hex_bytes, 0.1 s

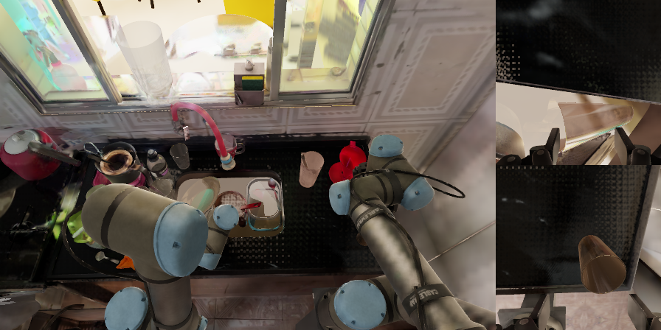R 367 905 374, 11 97 -23, 99 -10 8, 80. L -207 1094 445, -41 87 26, -88 -30 -37, 60. Camera 1179, -2 84 55, 100 2 0

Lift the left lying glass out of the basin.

8008008008008008001757FD80581780080080052F
